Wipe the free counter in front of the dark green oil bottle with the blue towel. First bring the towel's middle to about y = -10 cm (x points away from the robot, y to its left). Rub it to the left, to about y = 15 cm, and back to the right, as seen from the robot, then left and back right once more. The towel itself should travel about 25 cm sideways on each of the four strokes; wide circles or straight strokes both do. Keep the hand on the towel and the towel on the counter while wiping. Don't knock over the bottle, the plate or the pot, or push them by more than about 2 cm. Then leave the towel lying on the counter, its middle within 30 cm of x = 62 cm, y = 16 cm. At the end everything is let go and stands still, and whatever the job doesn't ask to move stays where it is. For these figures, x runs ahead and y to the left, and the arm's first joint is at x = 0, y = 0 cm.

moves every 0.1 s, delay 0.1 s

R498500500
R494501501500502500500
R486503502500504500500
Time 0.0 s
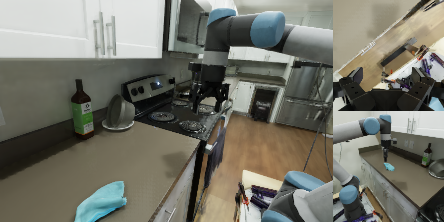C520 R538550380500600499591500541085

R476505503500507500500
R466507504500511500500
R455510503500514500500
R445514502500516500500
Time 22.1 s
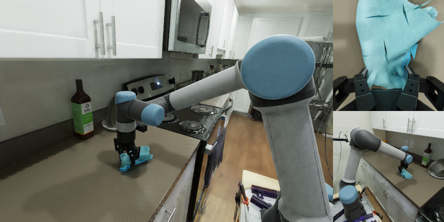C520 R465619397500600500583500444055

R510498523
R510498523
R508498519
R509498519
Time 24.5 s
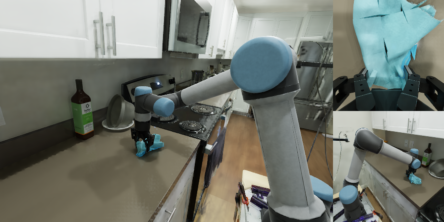C520 R477618423500600500583500444055

R488498478
R488498477
R490498479
R490498479
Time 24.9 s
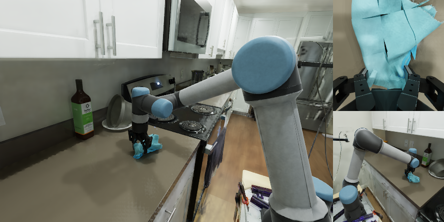C520 R475619419500600500583500444055

R490498479
R490498477
R489498476
R489498476
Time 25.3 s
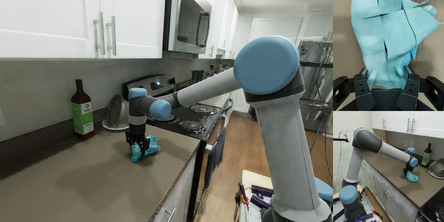C520 R472619414500600500583500444055

R489498475
R489498475
R490498479
R490498479
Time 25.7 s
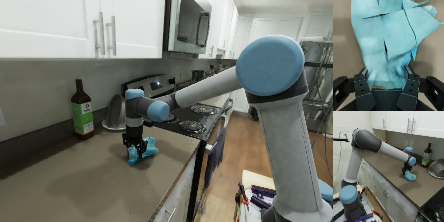C520 R470619409500600500583500444055

R490498478
R489498477
R489498476
R488498476
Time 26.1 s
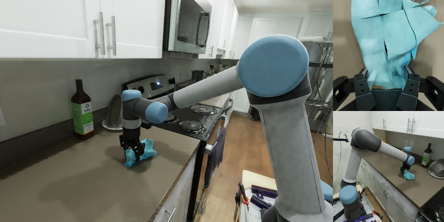C520 R468619404500600500583500444055

R488498476
R488498476
R490499480
R490499480
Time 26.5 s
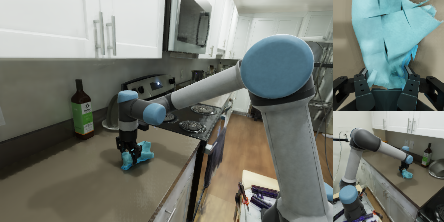C520 R466618398500600500583500444055

R489499479
R489499478
R488499477
R488499476
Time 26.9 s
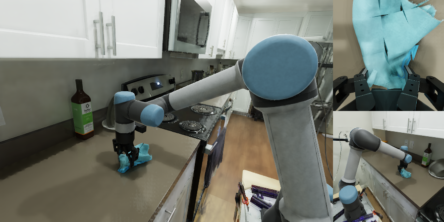C520 R463618394500600500583500444055

R488499476
R488499476
R490499479
R489499479
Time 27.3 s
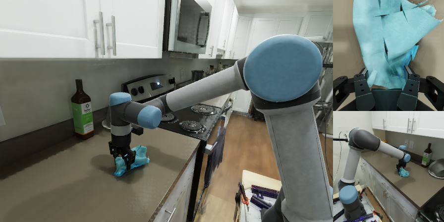C520 R461618388500600500583500444055

R489499479
R489499478
R488499477
R488499477
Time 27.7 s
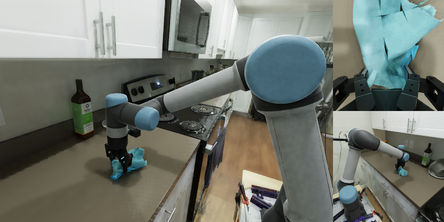C520 R459618384500600500583500444055

R488499476
R488499476
R490499479
R490499479
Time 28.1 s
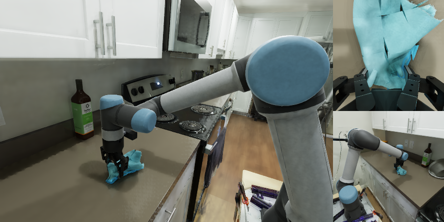C520 R456618379500600500583500444055

R490499479
R489499478
R489499477
R488499476
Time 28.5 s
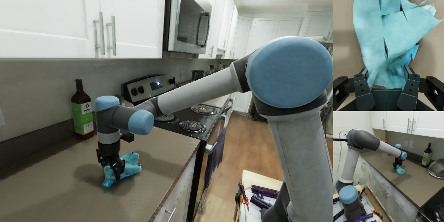C520 R454618374500600500583500444055

R488499476
R488499476
R490500480
R495500490
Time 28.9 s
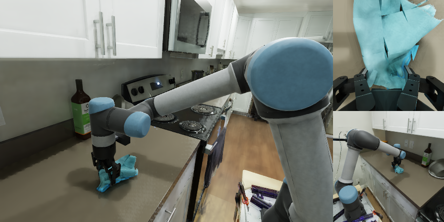C520 R452618369500600500583500444055

R500500501
R504499510
R506499516
R508499519
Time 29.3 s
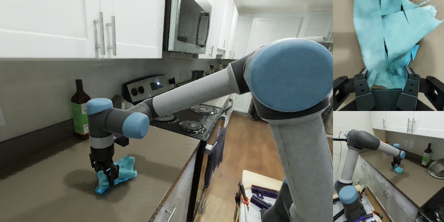C520 R451618368500600500583500444055

R509499521
R510499522
R508499518
R508498518
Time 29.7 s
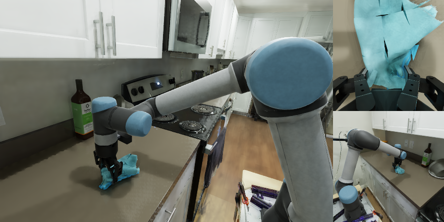C520 R453618373500600500583500444055

R508498519
R509498520
R510498521
R510498522
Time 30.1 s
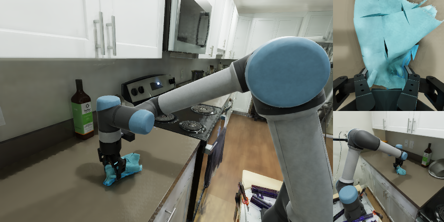C520 R455618376500600500583500444055

R511498523
R511499523
R508499518
R508498518
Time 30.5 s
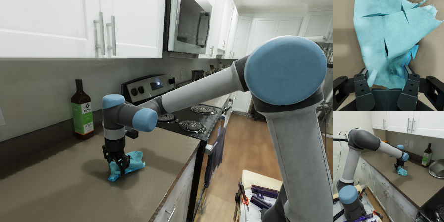C520 R458618382500600500583500444055

R508498518
R509498520
R510498521
R510498522
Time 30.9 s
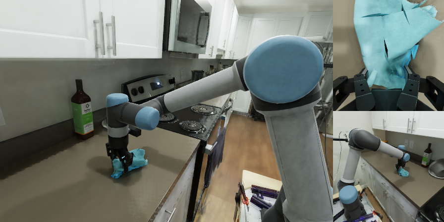C520 R460618387500600500583500444055

R510498523
R510498523
R508498518
R508498518
